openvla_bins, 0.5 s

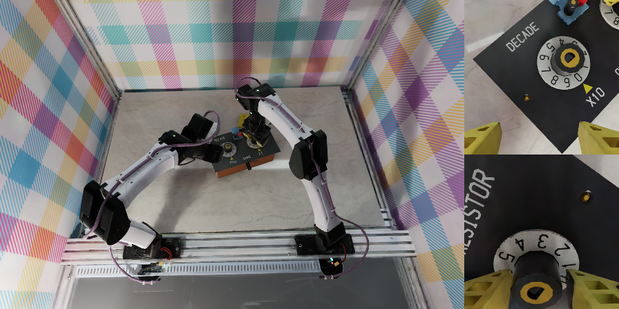R 90 -58 999, 2 51 86, 77 54 -34, 40. L -76 -13 916, 29 5 96, 91 29 -29, 55. Camera 959, -1 -49 -87

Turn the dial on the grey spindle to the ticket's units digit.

129 128 128 128 129 128 0 128 128 128 128 128 128 142
